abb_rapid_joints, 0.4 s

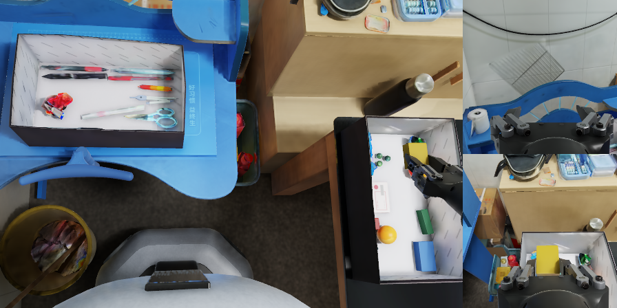R joints -40 -53 -39 138 107 4 -6, 282 -439 253, 62 -1 -78, -1 -100 0, 36. L joints 100 -63 -74 -136 -40 34 22, 414 325 327, 93 -27 -26, -28 -96 0, 90. Camera 153 0 906, 21 -14 -97, -4 -99 13
T_ROB_R: MoveAbsJ [-39.9,-52.7,-39.2,138.0,107.2,3.6,-6.3], vmax, fine, tool0;
T_ROB_R: g_MoveTo 35.9;
T_ROB_L: MoveAbsJ [100.2,-62.7,-73.7,-136.3,-40.4,34.4,22.5], vmax, fine, tool0;
T_ROB_L: g_MoveTo 89.8;

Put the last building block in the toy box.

T_ROB_R: MoveAbsJ [-62.9,-34.6,-40.2,123.7,101.2,23.4,-2.7], vmax, fine, tool0;
T_ROB_R: g_MoveTo 0.0;
